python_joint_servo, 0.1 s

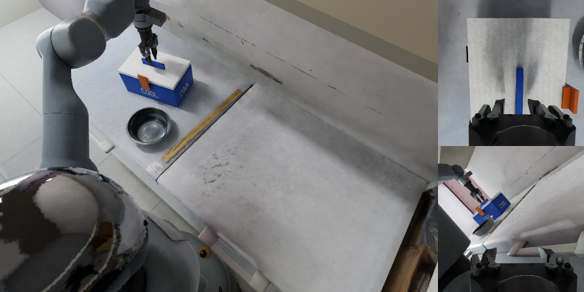R joints -140 65 57 117 53 3 -69, 105 -187 40, 56 81 -15, 56 -51 -65, 71. L joints 117 52 -33 -37 -62 -8 78, 547 615 164, 0 8 -100, -95 -32 -2, 39. Camera 117 -136 883, 36 31 -88, 65 -76 0
right.servo_j([-2.448, 1.135, 1.001, 2.050, 0.927, 0.053, -1.201])
right.gripper.move(0.071)
left.servo_j([2.034, 0.913, -0.572, -0.654, -1.081, -0.137, 1.360])
left.gripper.move(0.039)

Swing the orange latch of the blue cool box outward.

right.servo_j([-2.357, 1.103, 0.897, 1.970, 0.922, 0.056, -1.183])
right.gripper.move(0.070)
left.servo_j([2.047, 0.931, -0.515, -0.658, -1.136, -0.156, 1.354])
left.gripper.move(0.040)
